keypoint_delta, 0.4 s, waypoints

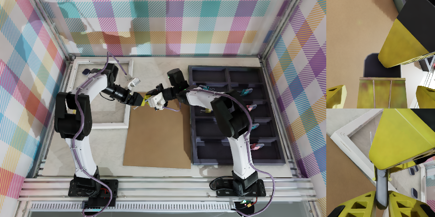R -82 844 545, -91 41 1, -33 -74 59, 10. L -119 841 526, 74 67 -6, 56 -66 -50, 73. Camera 960, -1 86 51, 100 1 0

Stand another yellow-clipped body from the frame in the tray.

R505498498498495506504509495 L439461503482530514489501497
